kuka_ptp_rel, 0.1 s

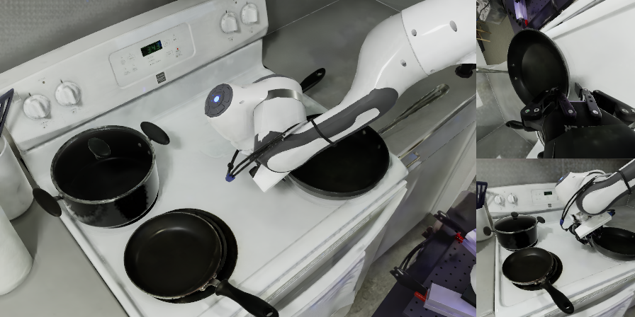R joints 13 24 18 -104 -28 100 60, 507 173 50, -19 -49 -85, 28 81 -52, 40. Camera 111 781 895, 45 -49 -75, -73 -68 0

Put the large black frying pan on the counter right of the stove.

PTP_REL {A1 -0.06, A2 -0.05, A3 -0.08, A4 -0.47, A5 -0.07, A6 0.63, A7 0.20}
GRIP(40.0)
